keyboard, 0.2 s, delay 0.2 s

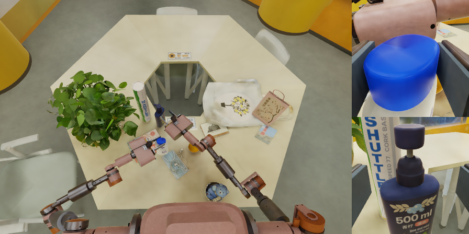R -48 1041 550, -65 14 75, 75 1 66, 60. L -74 1021 375, 83 16 53, 53 0 -85, 39. Camera 1258, 1 89 46, 100 -1 0

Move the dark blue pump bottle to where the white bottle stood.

R> a14 f3 w14 x2 L> x39
